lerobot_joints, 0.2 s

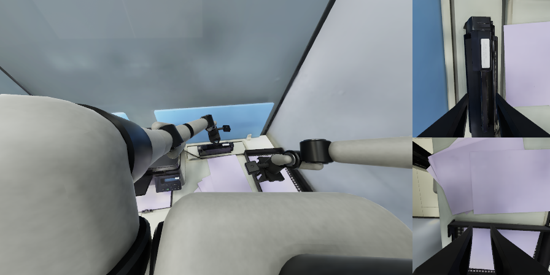R joints -73 76 -103 -129 7 24 -38, 286 -169 202, -4 24 -97, 99 15 0, 26. L joints -43 1 -49 -50 -13 29 -56, 591 -11 105, 4 -31 -95, -99 -13 0, 39. Torso joints 709. Base. Camera 62 62 692, 69 0 -72, 0 -100 0
{"right_j1.pos": -72.6, "right_j2.pos": 75.5, "right_j3.pos": -102.8, "right_j4.pos": -128.5, "right_j5.pos": 7.2, "right_j6.pos": 24.1, "right_j7.pos": -37.7, "right_grip.pos": 28, "left_j1.pos": -43.2, "left_j2.pos": 1.2, "left_j3.pos": -49.5, "left_j4.pos": -49.6, "left_j5.pos": -13.2, "left_j6.pos": 29.5, "left_j7.pos": -55.7, "left_grip.pos": 44, "t1.pos": 709.1, "forward.pos": 0.0, "left.pos": 0.0, "turn_left.pos": 0.0}

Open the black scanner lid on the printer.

{"right_j1.pos": -72.6, "right_j2.pos": 75.5, "right_j3.pos": -102.8, "right_j4.pos": -128.5, "right_j5.pos": 7.2, "right_j6.pos": 24.1, "right_j7.pos": -37.7, "right_grip.pos": 29, "left_j1.pos": -43.4, "left_j2.pos": 5.0, "left_j3.pos": -53.1, "left_j4.pos": -56.6, "left_j5.pos": -7.9, "left_j6.pos": 33.8, "left_j7.pos": -54.8, "left_grip.pos": 45, "t1.pos": 709.1, "forward.pos": 0.1, "left.pos": 0.0, "turn_left.pos": -0.1}
